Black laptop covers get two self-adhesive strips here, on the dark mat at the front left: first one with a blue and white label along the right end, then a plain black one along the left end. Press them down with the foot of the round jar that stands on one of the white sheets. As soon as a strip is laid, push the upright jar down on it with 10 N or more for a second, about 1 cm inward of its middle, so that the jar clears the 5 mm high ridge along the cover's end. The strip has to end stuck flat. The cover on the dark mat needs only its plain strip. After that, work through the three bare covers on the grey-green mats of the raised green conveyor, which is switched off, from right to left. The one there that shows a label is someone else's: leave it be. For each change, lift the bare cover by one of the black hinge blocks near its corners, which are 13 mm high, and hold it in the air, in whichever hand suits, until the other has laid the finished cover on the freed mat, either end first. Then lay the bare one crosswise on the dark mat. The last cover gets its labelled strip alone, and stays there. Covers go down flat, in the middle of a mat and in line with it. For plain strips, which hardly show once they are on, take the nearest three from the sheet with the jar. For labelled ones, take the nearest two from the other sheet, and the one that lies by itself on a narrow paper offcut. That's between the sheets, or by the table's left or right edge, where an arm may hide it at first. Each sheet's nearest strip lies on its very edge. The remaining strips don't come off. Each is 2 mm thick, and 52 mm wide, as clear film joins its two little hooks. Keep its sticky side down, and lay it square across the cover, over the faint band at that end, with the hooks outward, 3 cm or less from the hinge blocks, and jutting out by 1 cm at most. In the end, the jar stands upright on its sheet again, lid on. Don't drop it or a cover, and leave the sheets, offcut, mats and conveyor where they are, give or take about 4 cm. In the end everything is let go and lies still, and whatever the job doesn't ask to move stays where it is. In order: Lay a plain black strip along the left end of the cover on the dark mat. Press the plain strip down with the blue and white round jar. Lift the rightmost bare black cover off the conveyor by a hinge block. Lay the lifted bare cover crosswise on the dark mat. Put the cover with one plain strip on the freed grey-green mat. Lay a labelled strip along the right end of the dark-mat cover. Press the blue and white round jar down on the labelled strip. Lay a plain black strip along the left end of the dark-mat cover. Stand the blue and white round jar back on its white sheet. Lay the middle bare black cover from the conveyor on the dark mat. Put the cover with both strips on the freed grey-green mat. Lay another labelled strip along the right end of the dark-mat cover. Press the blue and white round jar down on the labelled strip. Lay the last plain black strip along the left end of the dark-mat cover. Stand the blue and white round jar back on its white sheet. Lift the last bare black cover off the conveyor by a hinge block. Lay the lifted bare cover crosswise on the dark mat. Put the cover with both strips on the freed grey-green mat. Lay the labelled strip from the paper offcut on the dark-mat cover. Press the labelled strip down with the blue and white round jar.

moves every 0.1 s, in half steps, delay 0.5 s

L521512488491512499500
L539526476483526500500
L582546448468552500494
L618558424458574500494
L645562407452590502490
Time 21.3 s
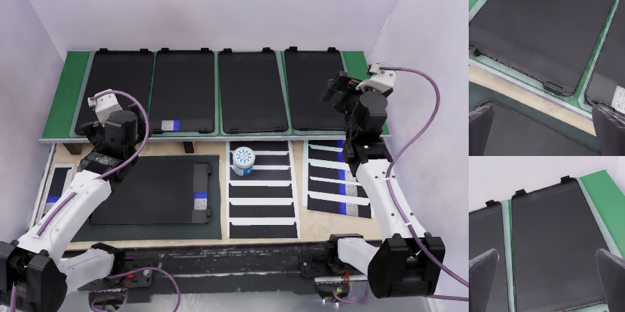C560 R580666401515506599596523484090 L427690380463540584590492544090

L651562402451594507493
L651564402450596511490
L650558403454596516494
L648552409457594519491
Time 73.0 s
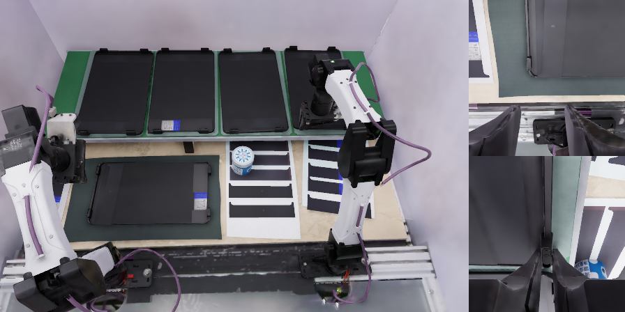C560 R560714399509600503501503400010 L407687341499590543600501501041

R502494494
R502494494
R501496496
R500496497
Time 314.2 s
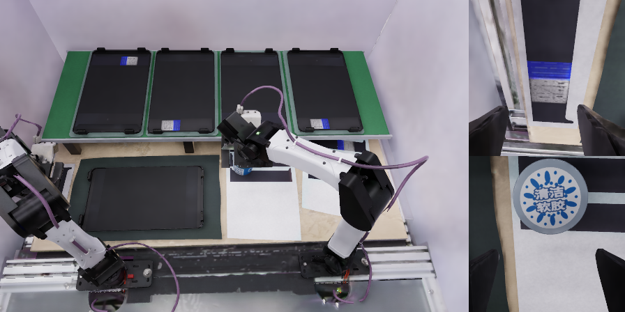C560 R514716369497587550600502503089 L367731345493599508600507502064

hold
hold
R500506503 L501504498498500499500
R498512506 L502510497497500498500
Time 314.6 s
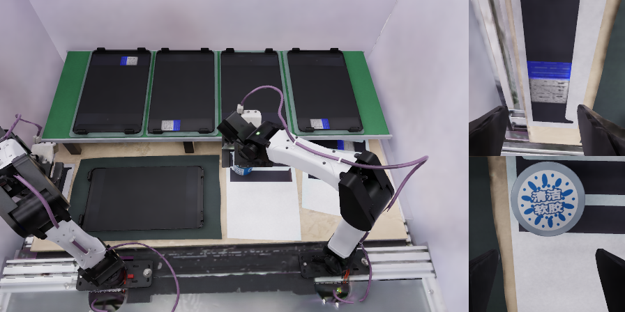C560 R515716369498586550600501502089 L367731345493599508600507502064

R498526513 L506522495492500494500
R497538518 L509532494489500492500
R497550525 L510536493490498490500
R498560530 L509532491489498492500
R497560532 L506524495492498494500
R494556533 L506520495492498494500
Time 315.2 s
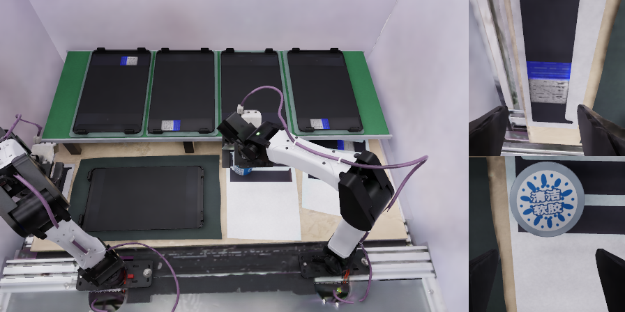C560 R514716369497586551600502503089 L367732345493600507600506502064

R492548531 L505516496493498495500
R490546532 L504512498495498497500
R491542526 L504510498
R492540521494496501500 L504510498
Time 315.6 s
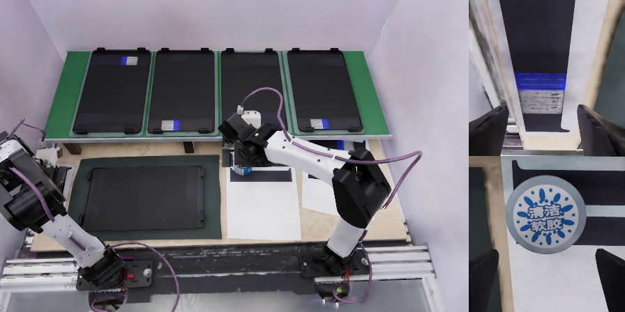C560 R515722373499586551600501502089 L369738343499600502600501502064

R491532513494496501500 L504510498
R490526507494496501500 L506510499
R490518503495498504500 L506510499
R489514502495498504500 L506510499
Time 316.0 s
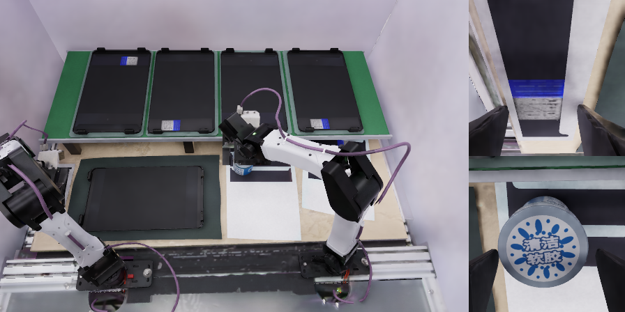C560 R515727378499585552600500501089 L369739343500600500600500502064

R490514500495498504500 L506510499497498498495
R491514499493498503500 L506510499498498496495
R493512500496498502500 L506510499497498498490
R494508501 L503510500498500499490
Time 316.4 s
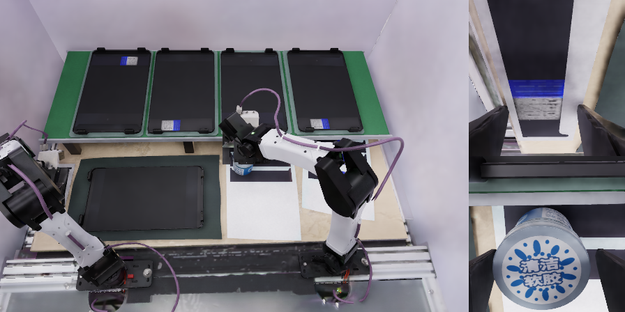C560 R515729379500585552600499502089 L369739343500600500600500502064

R495500504 L503510500498500499490
R495498504 L500508500498500499490
R498498503 L499506502499500502490
R498496503 L499502502499500502490
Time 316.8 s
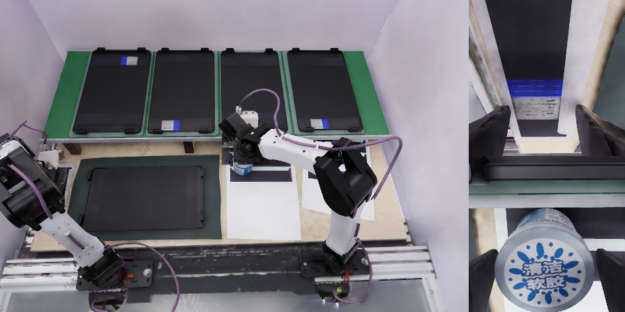C560 R515731379499586551600500502089 L369739343501600500600499502060

L495494504500500503495
L494486505504500505495
L491478509506500509495
L490468510509500511505
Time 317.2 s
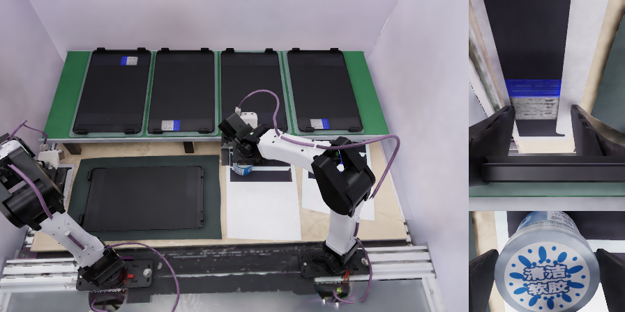C560 R514732379498587550600501503089 L369739343501600500600499503052

L487464511509500511500
L487462511511500513500
L487462511509500511500
L489466512509500511500
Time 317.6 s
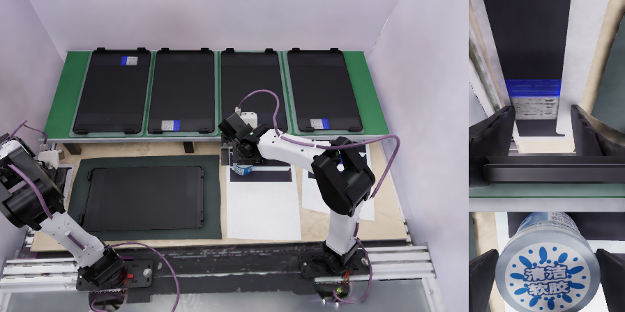C560 R514732379498587550600501503089 L369739343501600500600499503052

L490470510507500510500
L491470509507500510500
L491470509507500510500
L491470509507500510500
L491474509506500509500
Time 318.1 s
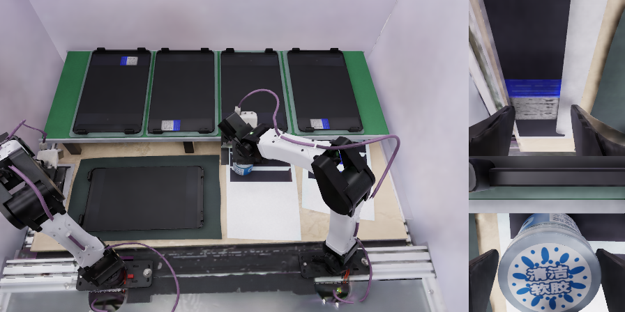C560 R514731379498586550600501503089 L369738343500600501600500503052

L494486505
L498496503
hold
hold
hold
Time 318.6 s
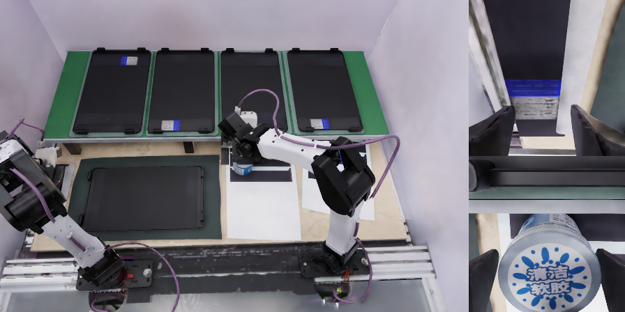C560 R514731379498586550600501503089 L368735344496600504600504503052

hold
R503502500498500499495 L501492498498500496500
R503502500498500499495 L504484498496500495500
R501502498498500499490 L531462488491498491500
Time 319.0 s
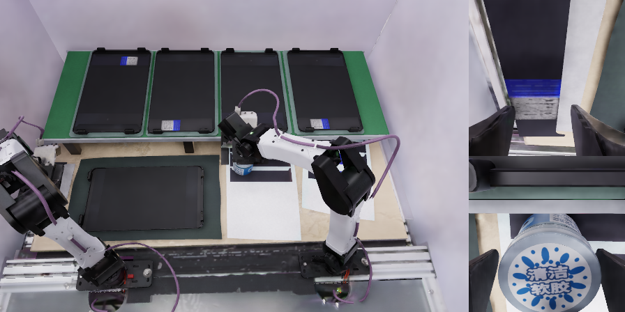C560 R514731379498586550600501503089 L368734344495600504600505503052

R503502500498500499490 L558446480486494485500
R503500500500500500490 L604442478488488486500
R501500498500500500490 L633438482491484491500
R501498498500500500490 L659454483496482495500
R501494498500500500490 L677476476496482495500
R499480494499500502490 L682498475493480493500
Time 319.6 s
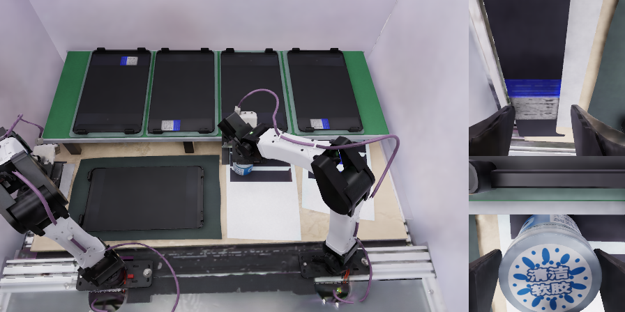C560 R514731379498586550600501503080 L369732344496600503600503503052

R499464492499500502490 L679506480493478493500
R502440480499500502495 L675506490492478494500
R503416472500502503495 L672506490493478495500
R515408442504504505495 L670504482493478495500
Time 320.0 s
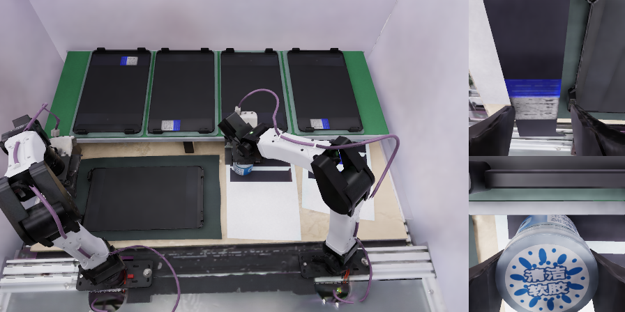C560 R514731379499587550600500503068 L388723345498600503600502504052

R526402415507508507505 L666506471493478495500
R532418390507504510500 L662506466495480497500
R542450375507502507500 L661508467494482498500
R542482397 L652516473494488498500
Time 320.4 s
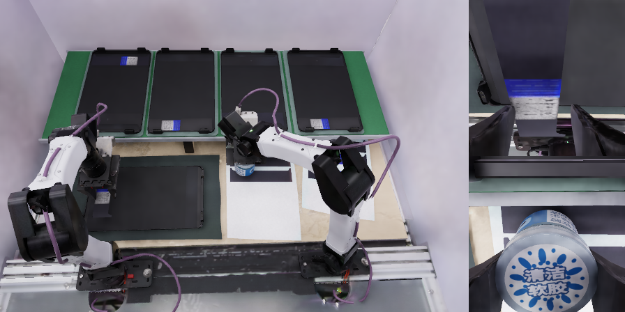C560 R516730378502588547600497503067 L416723345500600503600500505052

R532498427502502501500 L645522486496494499500
R517498466 L612522499497496500500
R510498485505506503500 L584518503498498499500
R507494490505506503500 L544510507
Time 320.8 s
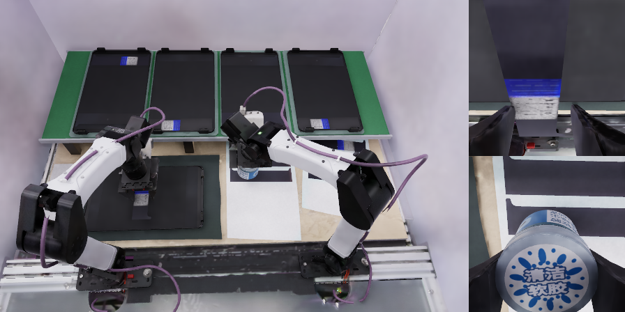C560 R519717365498587549600501504067 L447723342502600503600498504052

R506494492505504503500 L521506508498494499500
R504494491505504503500 L510502507
R504494491505504503500 L507502507
R502492494505502503500 L505502506
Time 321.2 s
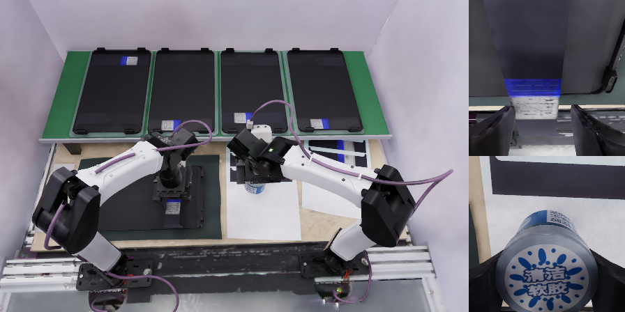C560 R522717357498588547600499505067 L465726338501600500600499501052

R501494498 L505502506
L505502503
hold
hold
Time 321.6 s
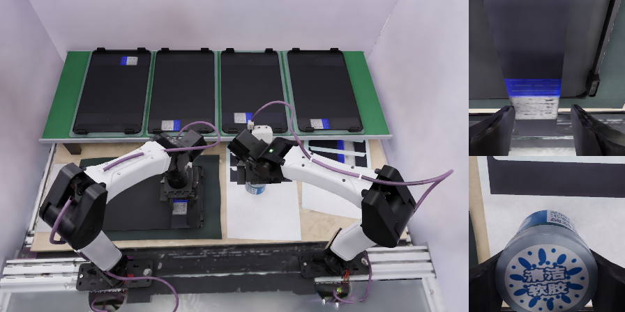C560 R523717356499588548600500503067 L468727339501600500600499503052

R496500502
R496500502
R496500502
R496500502
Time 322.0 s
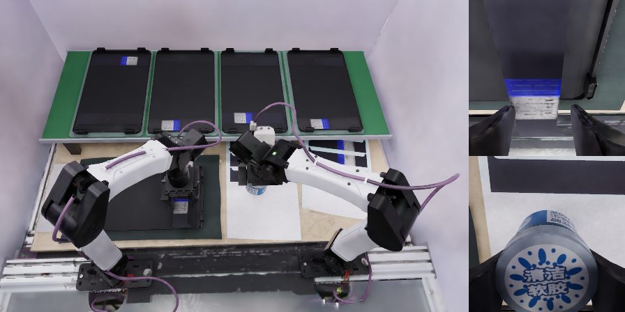C560 R523716355498587549600501502067 L469727339501600500600499503052

hold
hold
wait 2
L499504502
L499508504
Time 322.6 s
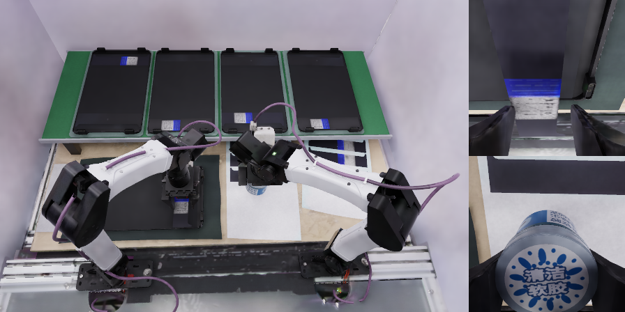C560 R523716355498587550600501502067 L469727339501600500600499503052

L502516511
L503524517
L505530521
L505532521
L503532517
L501534513
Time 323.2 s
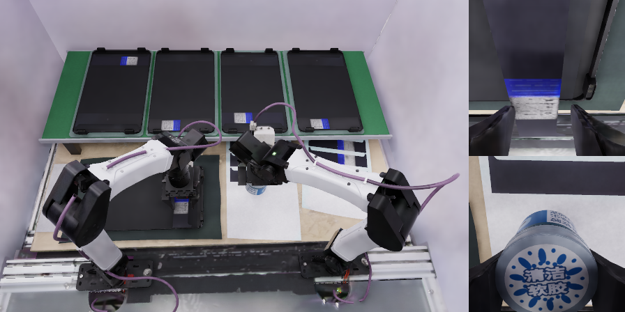C560 R523716355498587550600501502067 L469727339501600499600499503052

L497534508
L493536500
L489536495
L487532493
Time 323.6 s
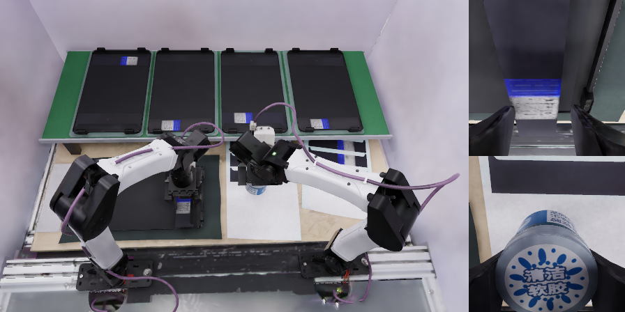C560 R523716355498587550600501502067 L471732342501600499600499504052

L487526493
L487522493
L486518492
L485516490
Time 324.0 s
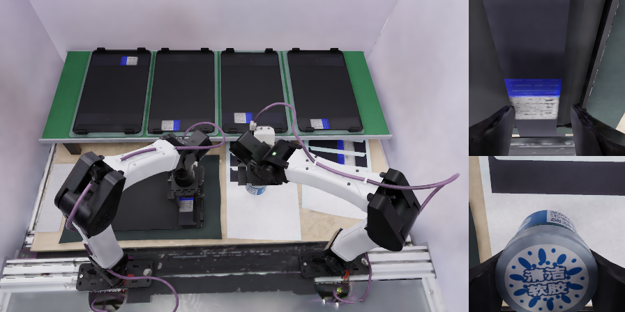C560 R523716355498587550600501502067 L472735343502600500600498504052

L485516490
L484514488
L487512491
L489510492
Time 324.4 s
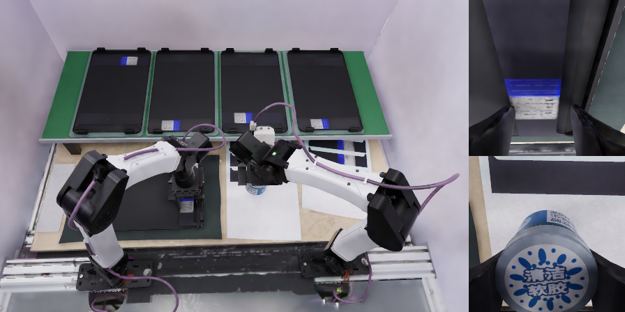C560 R523716355498587550600501502067 L472737344502600501600498504052

L490508490
L490508490
L490508490
L490508490
